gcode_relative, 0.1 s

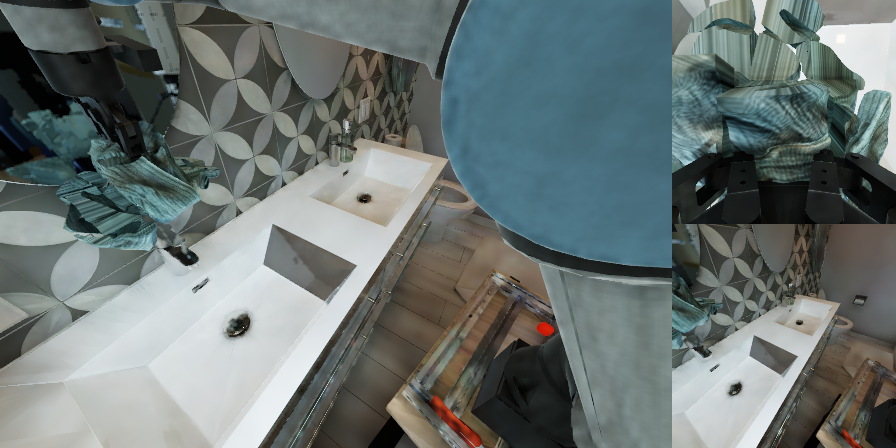R 705 327 347, 14 2 -99, -98 -16 -14, 32. Camera 200 367 527, 52 -56 -65, -73 -68 1

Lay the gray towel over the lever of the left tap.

G91 G1 X0.4 Y-3.1 Z-0.1 A0.0 B0.0 C0.0 S0.4
